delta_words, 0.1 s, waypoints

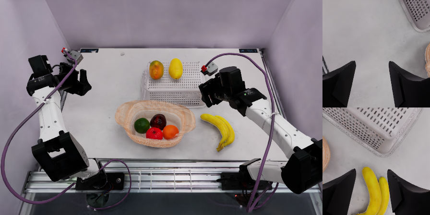R 185 745 519, -39 64 66, 81 -10 57, 53. L -338 694 545, 34 59 73, 91 -1 -42, 59. Camera 933, -2 85 52, 100 2 0

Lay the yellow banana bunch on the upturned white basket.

R right 28 down 20 near 39 tipaway 3 ccw 8 tipright 2 close 1 L left 1 down 1 tipaway 0
